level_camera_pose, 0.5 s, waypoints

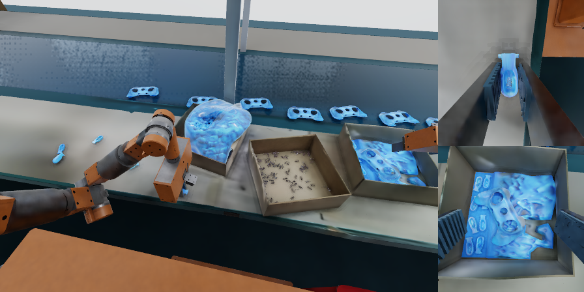R 561 449 388, 10 84 53, 99 -4 -12, 88. L -117 581 329, 0 100 -1, -19 -1 -98, 16. Base. Head 11 49. Camera 606, 0 75 66, 100 0 0
R640612347510584553599496488088 L471645332500600499481499402016 B500500500 E500500

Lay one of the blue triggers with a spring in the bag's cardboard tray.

L463622359511599493461498408010
